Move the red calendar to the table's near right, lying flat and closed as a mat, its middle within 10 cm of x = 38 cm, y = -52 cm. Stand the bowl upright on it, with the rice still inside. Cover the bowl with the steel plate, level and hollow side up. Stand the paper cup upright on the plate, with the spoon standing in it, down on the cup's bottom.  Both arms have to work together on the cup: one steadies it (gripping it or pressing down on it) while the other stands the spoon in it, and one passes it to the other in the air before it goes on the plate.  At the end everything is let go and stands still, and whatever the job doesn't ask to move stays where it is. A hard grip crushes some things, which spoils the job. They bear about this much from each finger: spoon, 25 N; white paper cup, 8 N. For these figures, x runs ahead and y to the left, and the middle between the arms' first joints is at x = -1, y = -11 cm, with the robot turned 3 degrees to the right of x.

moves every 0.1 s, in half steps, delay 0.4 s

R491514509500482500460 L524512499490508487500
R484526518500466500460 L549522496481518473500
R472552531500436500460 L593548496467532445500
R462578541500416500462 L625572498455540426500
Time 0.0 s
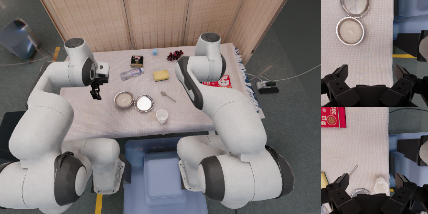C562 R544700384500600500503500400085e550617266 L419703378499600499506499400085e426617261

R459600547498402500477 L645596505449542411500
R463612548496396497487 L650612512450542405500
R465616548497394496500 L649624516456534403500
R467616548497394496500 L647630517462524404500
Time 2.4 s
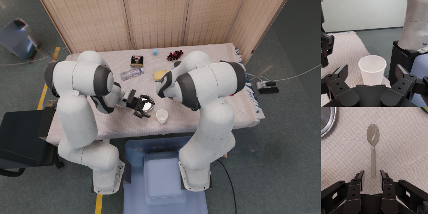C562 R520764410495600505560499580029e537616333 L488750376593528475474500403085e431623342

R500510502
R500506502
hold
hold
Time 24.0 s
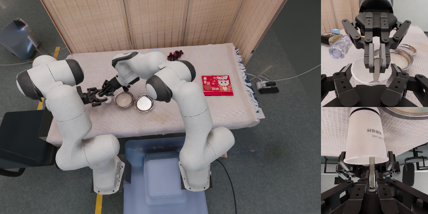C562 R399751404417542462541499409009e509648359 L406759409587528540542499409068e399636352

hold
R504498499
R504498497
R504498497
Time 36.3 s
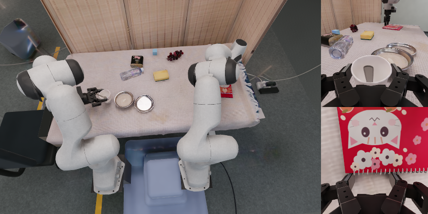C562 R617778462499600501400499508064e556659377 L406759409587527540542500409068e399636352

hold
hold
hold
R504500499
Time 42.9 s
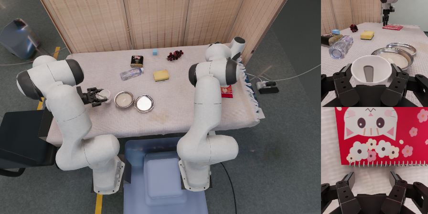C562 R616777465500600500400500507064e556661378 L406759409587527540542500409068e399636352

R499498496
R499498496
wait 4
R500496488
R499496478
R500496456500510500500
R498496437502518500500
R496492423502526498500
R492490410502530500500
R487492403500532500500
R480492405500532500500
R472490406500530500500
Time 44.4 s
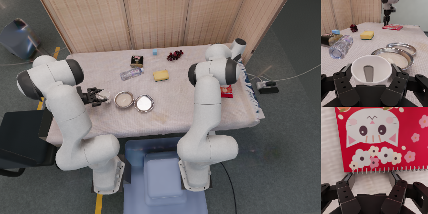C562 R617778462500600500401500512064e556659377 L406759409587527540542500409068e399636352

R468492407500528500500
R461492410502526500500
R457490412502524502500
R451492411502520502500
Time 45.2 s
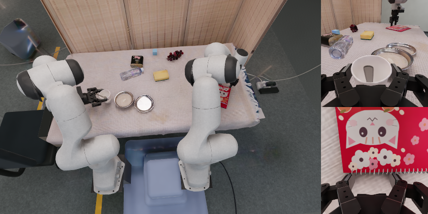C562 R615778440501600500408501539064e550647371 L406759409587527540542500409068e399636352

R461492457
R475492475
R484492486
R487494488
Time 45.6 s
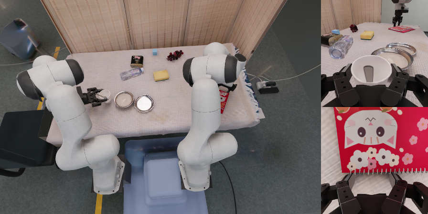C562 R610778431501600499411501546064e547641367 L406759409587527540542500409068e399636352

R487494490
R487494490
R487494492
R490496497
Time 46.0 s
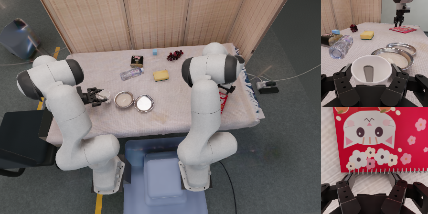C562 R608777428501600499412501547064e546639365 L406759409587527540542500409068e399636352

R494498501
hold
R501502504
R503502504
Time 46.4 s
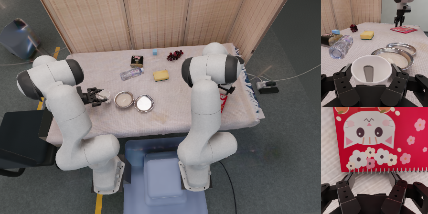C562 R607777426501600500412501548064e546638364 L406759409587527540542500409068e399636352

R504502503
R504502503
R506502503
R506502503
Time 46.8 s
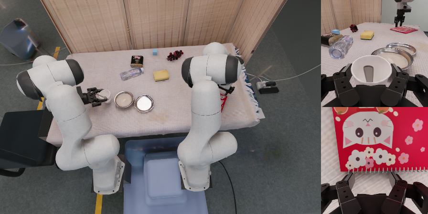C562 R606776426500600500412500548064e546637363 L406759409587527540542500409068e399636352

R506502503
R506502503
R506502503
R504502503
R504502503
R504502503
R502502502
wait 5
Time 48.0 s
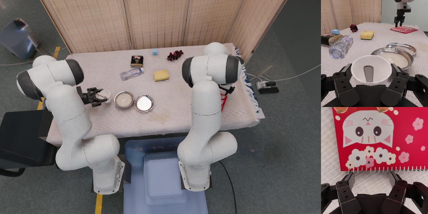C562 R606776426500600500412500548064e546637363 L406759409587527540542500409068e399636352

R508498503500498500465
R511496506500498500465
R513472510500498500467
R515448510498498500482
R475434507497492506500
R433424501498486512500
R372426495499476520500
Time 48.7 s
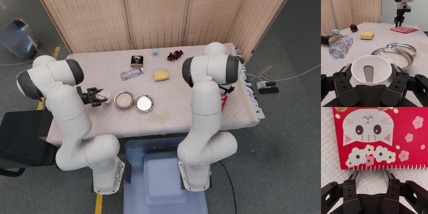C562 R607776427501600501412500548039e546637363 L406759409587527540542500409068e399636352

R326432485499470524500
R300444474499466526500
R289454464499464526500
R292460458499464526500
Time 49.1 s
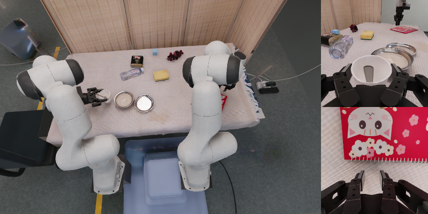C562 R606770430500600500410500543029e546634361 L406759409587527540542500409068e399636352

R298464457499464526500
R304468456499462526500
R306470458499460526500
R308472459498460528500
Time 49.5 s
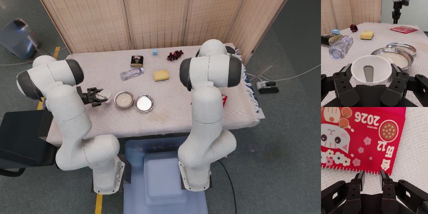C562 R579763431489599498405490528029e542627353 L406759409587527540542500409068e399636352

R308474461498460528500
R307478462500460528500
R305480466500462530500
R304480470500462530500
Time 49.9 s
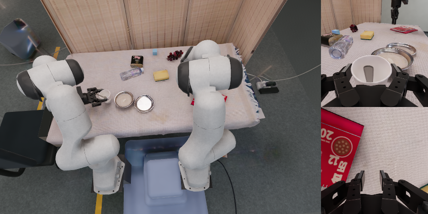C562 R550760429479598494403480511029e539623346 L406759409587527540542500409068e399636352

R304482474500464530500
R305484478500464530500
R307490481498462530500
R309500483498462530500
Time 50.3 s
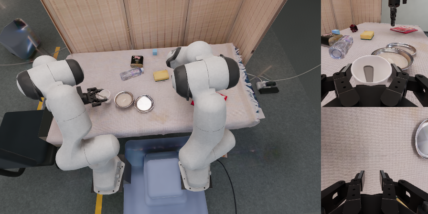C562 R522759425471595488405470492029e535622344 L406759409587527540542500409068e399636352

R308510487498462530500
R306522487498462528500
R306530487496462528500
R334536486497466526500
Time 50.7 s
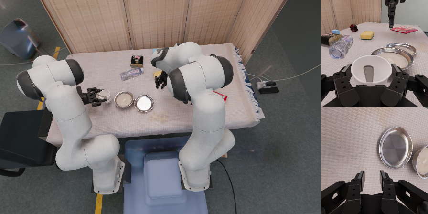C562 R493755421463591481412459475029e530623343 L406759409587527540542500409068e399636352

R364540488497472522500
R416532495498482518500
R454520500498490514500
R478506501498496512500
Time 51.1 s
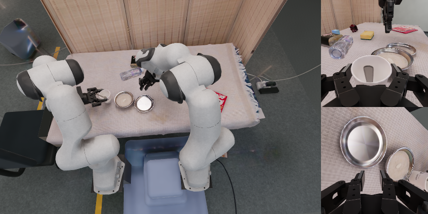C562 R466756418457586473424450460029e524628348 L406759409587527540542500409068e399636352

R484496500499498510500
R486492498499498510500
R486494496499498510500
R490496497499498508500
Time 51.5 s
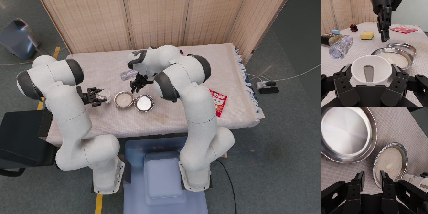C562 R454762417456584468430446453029e518634352 L406759409587527540542500409068e399636352

R494500497
hold
R498504500
R498504500
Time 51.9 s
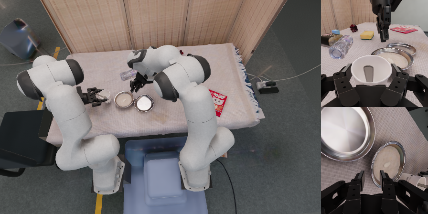C562 R452761417454583468432444453029e518634353 L406759409587527540542500409068e399636352

R498504500
hold
hold
hold
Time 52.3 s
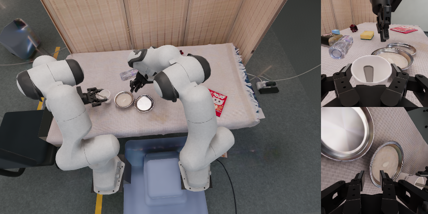C562 R452761417452582467433442453029e518634353 L406759409587527540542500409068e399636352

R494514499
R489526494
R483534492
R483536494
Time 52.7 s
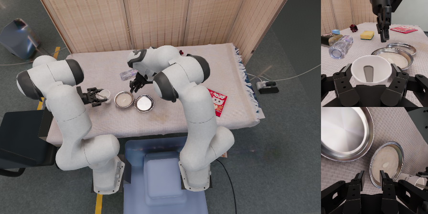C562 R452761417453582467433442453029e518635353 L406759409587527540542500409068e399636352

R484530496
R484524498
R486518498
R486514498
R486514498
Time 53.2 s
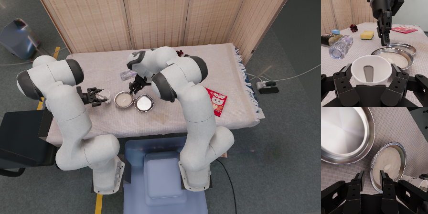C562 R450765415453582466433442453029e516636354 L406759409587527540542500409068e399636352

R486516496
R488512498
R490508501
R494504501
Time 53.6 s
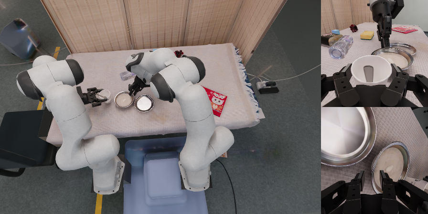C562 R449768415453582466433442453029e515638355 L406759409587527540542500409068e399636352

R494500503
R496500503
R496500503
R496500501
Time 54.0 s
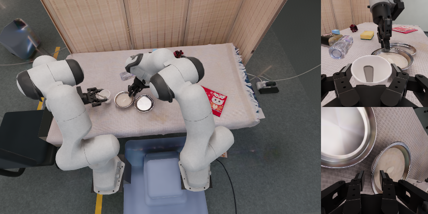C562 R448770414453582466433442453029e514639355 L406759409587527540542500409068e399636352

hold
hold
hold
R504500499
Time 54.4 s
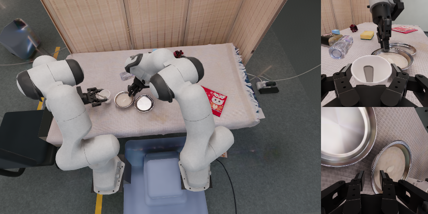C562 R448770415453582467433443453029e514639355 L406759409587527540542500409068e399636352

R504500499
hold
hold
R501500496
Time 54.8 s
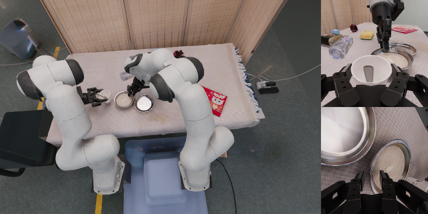C562 R447770415453582467433443453029e514639355 L406759409587527540542500409068e399636352

R501500496
hold
R503500496498500498471
R502500498500502498471
R502498498500502498473
R502498498500502498488
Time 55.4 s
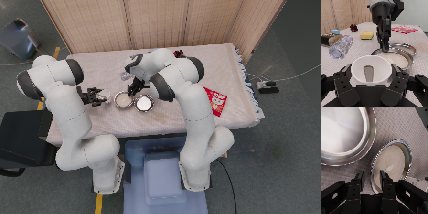C562 R447770415453582467433442453029e514639356 L406759409587527540542500409068e399636352

R502498498500502498490
R502498498500502498490
R502498498500500498490
hold
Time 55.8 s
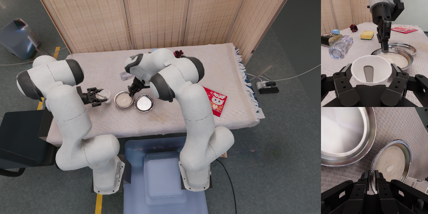C562 R447770415453582467433442453010e514639355 L406759409587527540542500409068e399636352

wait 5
R502496498
R502494500
R502480500
R502466500
R526450505500490500490
R551436509500480500490
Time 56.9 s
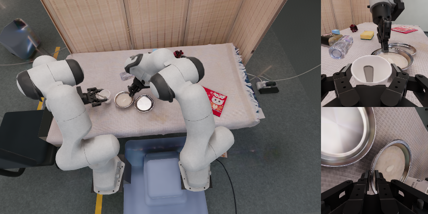C562 R447770414453582468433443453010e514639355 L406759409587527540542500409068e399636352

R591434514498466500490
R621438518498456502490
R639448520497450504490
R646458523497448506490
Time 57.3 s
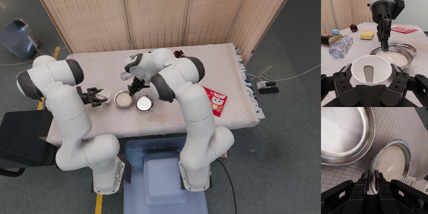C562 R448768415454583468432444452010e515638354 L406759409587527540542500409068e399636352

R644466525497446506490
R640470525497446506490
R638474526497444506490
R636476526497444504490
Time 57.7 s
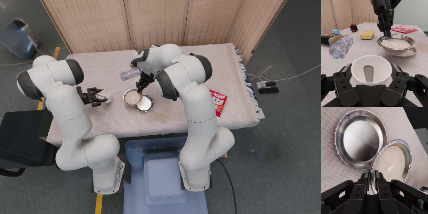C562 R465761417462583460441445441010e520634354 L406759409587527540542500409068e399636352

R638480524497444504490
R640484525496444503490
R642488523496444503490
R644490523496444503490
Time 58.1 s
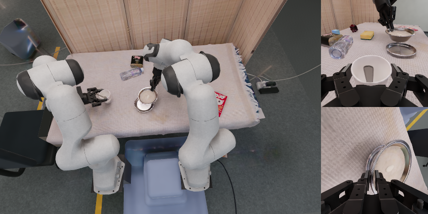C562 R487758419473583451458444429010e527634356 L406759409587527540542500409068e399636352

R646494523494442503490
R646498521494442503490
R649500520494444501490
R649502520494444501490
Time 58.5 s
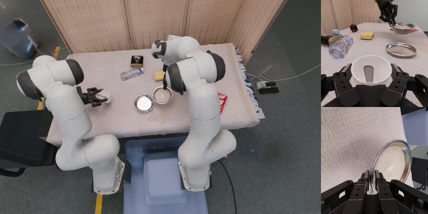C562 R508756421486583446477445420010e531634358 L406759409587527540542500409068e399636352

R651504516492444501490
R652506512492444501490
R652510510494444501490
R653514506494444501490
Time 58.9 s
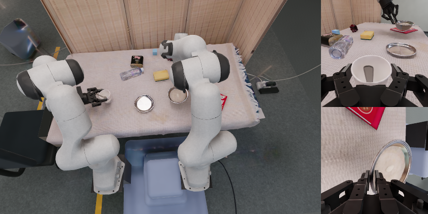C562 R530755423501584445499445416010e535634359 L406759409587527540542500409068e399636352

R651522502494444501490
R652524498494446501490
R626530494496452501490
R601536495496460501490
